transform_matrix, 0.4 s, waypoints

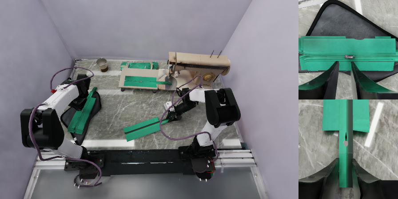R 205 -174 30, -20 79 -58, 97 25 0, 24. L 290 353 107, 13 62 -77, 96 -27 -6, 24. Camera -134 -8 861, 51 -7 -86, -9 -100 2
right matrix: -0.143 0.969 -0.203 0.205 0.558 0.248 0.792 -0.174 0.817 0.000 -0.576 0.030; gripper: 0.024
left matrix: 0.242 0.961 0.131 0.290 0.733 -0.270 0.625 0.353 0.636 -0.055 -0.770 0.107; gripper: 0.024

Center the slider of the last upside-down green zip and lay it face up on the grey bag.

right matrix: -0.151 0.969 -0.196 0.206 0.611 0.248 0.752 -0.169 0.777 -0.006 -0.629 0.075; gripper: 0.000
left matrix: 0.243 0.961 0.131 0.290 0.732 -0.270 0.625 0.353 0.636 -0.056 -0.770 0.107
